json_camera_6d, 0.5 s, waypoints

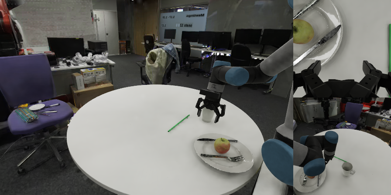R 326 113 840, -16 96 25, -74 -28 62, 85. Camera 562, 0 -91 -42
{"arm": {"position": [0.326, 0.113, 0.840], "rotation": [-0.659, 0.089, -0.747, -0.736, -0.282, 0.615], "gripper": 0.085}}

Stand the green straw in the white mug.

{"arm": {"position": [0.282, 0.010, 1.017], "rotation": [-0.558, -0.225, -0.798, -0.749, -0.278, 0.602], "gripper": 0.085}}
